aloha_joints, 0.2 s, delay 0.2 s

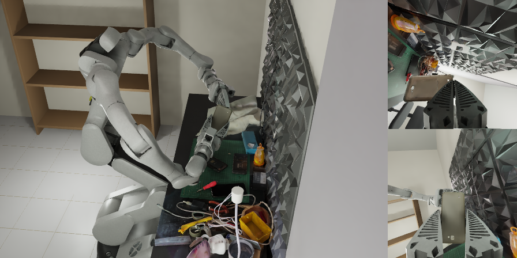R joints 5 -57 -134 -94 98 52 48, 475 2 230, 26 96 14, 94 -22 -25, 75. L joints 11 76 87 -100 -167 47 -19, 503 35 291, 33 -94 1, 29 12 95, 0. Camera 525 -1549 1244, -9 82 -56, 99 11 0
[0.192, 1.324, 1.521, -1.745, -2.916, 0.821, -0.326, 0.00, 0.092, -1.003, -2.336, -1.647, 1.709, 0.914, 0.833, 0.63]

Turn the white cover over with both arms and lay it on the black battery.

[0.192, 1.324, 1.521, -1.745, -2.916, 0.820, -0.326, 0.17, 0.092, -1.003, -2.336, -1.648, 1.709, 0.913, 0.833, 0.53]
